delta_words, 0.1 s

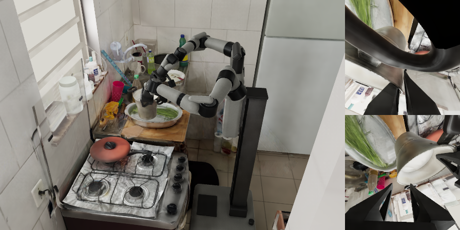R -113 855 1558, -53 85 1, -46 -28 -84, 41. L -159 910 1431, -31 91 27, -1 28 -96, 8. Camera 1203, 0 56 83, 100 0 0

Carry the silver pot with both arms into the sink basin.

R left 3 down 11 tipright 1 open 1 L tipaway 0 close 8
